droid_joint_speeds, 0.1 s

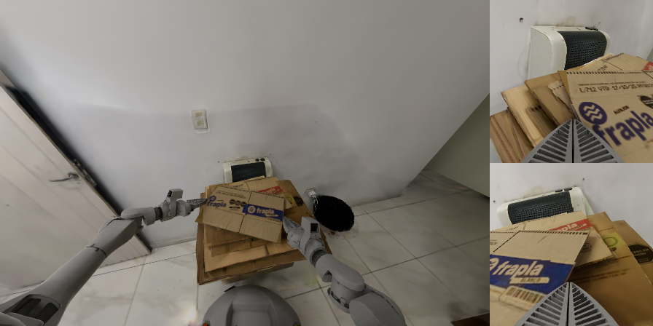R joints -91 -21 -6 -127 27 -20 -9, 455 -162 875, 86 20 -47, 12 -97 -19, 0. L joints 54 42 5 -79 -35 14 -43, 581 263 863, 66 -60 -45, -56 -79 23, 0. Base. Camera 51 23 1504, 81 2 -58, 1 -100 -1

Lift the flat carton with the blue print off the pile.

[0.02, 0.01, -0.02, -0.07, -0.01, -0.14, -0.09, 1.00, -0.01, -0.01, 0.01, 0.03, 0.00, -0.01, -0.01, 1.00, 0.000, 0.000, 0.02]
